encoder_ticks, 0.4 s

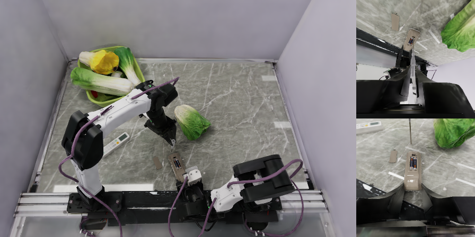R joints 100 100 24 16 68 58, 91 -33 18, 87 37 -32, 39 -92 0, 49. L joints -43 104 88 -74 17 -88, 197 21 159, -19 -21 -96, 71 -70 2, 14. Camera -191 19 969, 51 -3 -86, -1 -100 3
3189,3186,2316,2229,2817,2710,49,1560,3233,3050,1206,2236,1045,14

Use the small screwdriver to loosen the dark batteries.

3189,3186,2316,2229,2817,2710,38,1556,3247,3020,1232,2270,1029,0
